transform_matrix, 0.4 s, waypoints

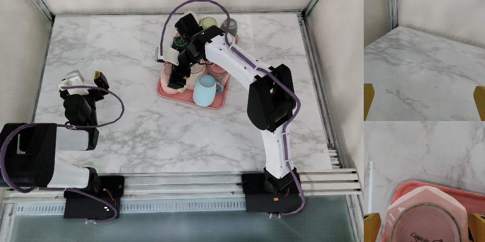R 389 41 96, 1 57 -82, 100 -5 -2, 83. L 363 343 115, 95 25 -17, 28 -95 13, 93. Camera -34 7 810, 32 -1 -95, -2 -100 0
right matrix: 0.051 0.999 0.008 0.389 0.823 -0.047 0.566 0.041 0.566 -0.022 -0.824 0.096; gripper: 0.083
left matrix: 0.130 0.275 0.953 0.363 0.173 -0.952 0.252 0.343 0.976 0.132 -0.171 0.115; gripper: 0.093

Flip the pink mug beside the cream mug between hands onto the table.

right matrix: 0.053 0.998 0.017 0.390 0.828 -0.054 0.558 0.039 0.558 -0.015 -0.830 0.094
